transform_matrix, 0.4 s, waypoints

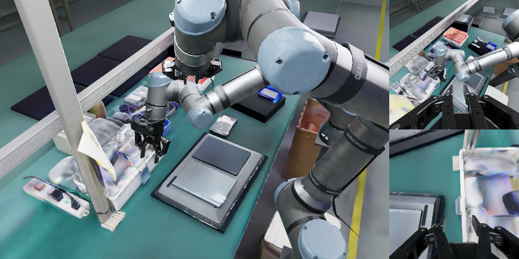R 622 216 111, 0 39 -92, 100 -1 0, 59. L 413 265 542, 33 -52 -78, -85 -53 0, 26. Camera 108 835 936, 35 -67 -66, -89 -45 -1
right matrix: 0.007 1.000 0.002 0.622 0.920 -0.008 0.392 0.216 0.392 -0.001 -0.920 0.111; gripper: 0.059
left matrix: 0.414 -0.848 0.332 0.413 -0.667 -0.530 -0.523 0.265 0.620 -0.005 -0.785 0.542; gripper: 0.026

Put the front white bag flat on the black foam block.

right matrix: 0.011 1.000 0.006 0.613 0.947 -0.012 0.321 0.217 0.321 0.002 -0.947 0.083; gripper: 0.060
left matrix: 0.415 -0.847 0.332 0.413 -0.667 -0.531 -0.522 0.266 0.619 -0.005 -0.786 0.542
